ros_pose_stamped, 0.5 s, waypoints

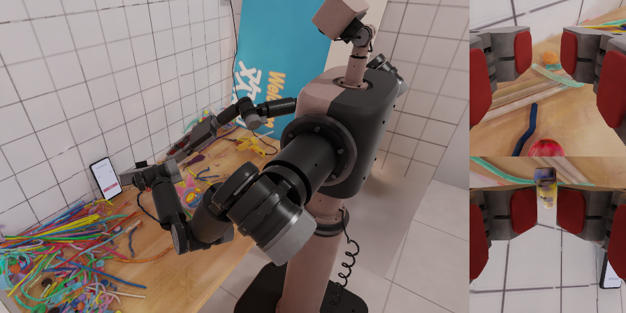R 680 27 61, 63 47 -62, -60 80 0, 13. L 718 127 46, 70 -50 -51, -59 -81 0, 32. Camera -169 702 788, 49 -67 -56, -81 -59 0
right_pose: {position: {x: 0.6797, y: 0.0273, z: 0.0611}, orientation: {x: -0.283, y: 0.855, z: 0.138, w: 0.413}}
right_gripper: {position: 0.0131}
left_pose: {position: {x: 0.7181, y: 0.1274, z: 0.0457}, orientation: {x: 0.827, y: -0.269, z: 0.470, w: 0.151}}
left_gripper: {position: 0.0325}

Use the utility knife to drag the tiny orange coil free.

right_pose: {position: {x: 0.6631, y: 0.0128, z: 0.0651}, orientation: {x: -0.266, y: 0.870, z: 0.127, w: 0.395}}
right_gripper: {position: 0.0123}
left_pose: {position: {x: 0.7166, y: 0.1262, z: 0.0439}, orientation: {x: 0.827, y: -0.271, z: 0.469, w: 0.151}}
